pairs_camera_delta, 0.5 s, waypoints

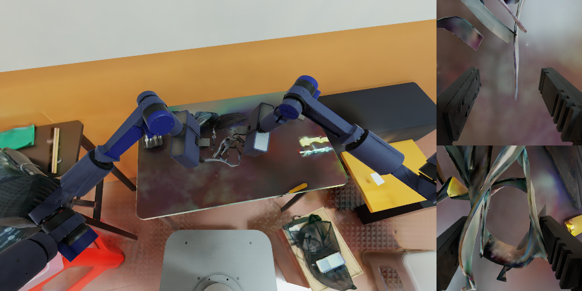R 100 -25 748, -23 21 95, 20 -95 25, 44. L -57 29 703, 35 45 82, 1 88 -48, 40. Base. Head 0 60. Camera 751, 0 -50 -87

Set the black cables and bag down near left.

R: position x=+0 y=+0 z=+0 rotation rx=-0.1 ry=+0.1 rz=+0.1 grip=-14 | L: position x=+8 y=+11 z=+18 rotation rx=+0.0 ry=-0.3 rz=-0.6 grip=+1 | base forward=+0 left=+0 turn_left=+0.0
